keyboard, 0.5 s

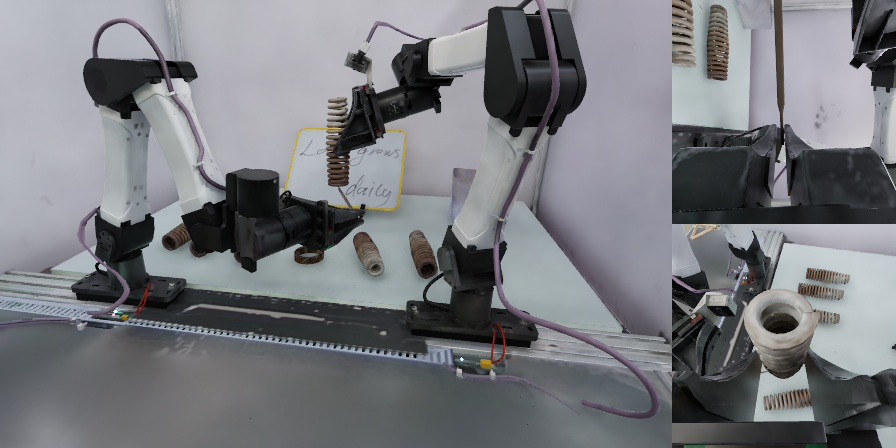R 4 134 789, -95 30 -1, -1 1 100, 48. L 30 229 642, 66 1 75, 3 -100 -1, 4. Camera 403, 0 36 93, 100 0 0

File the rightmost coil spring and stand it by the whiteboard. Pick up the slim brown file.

R> w1 x44 L> x4
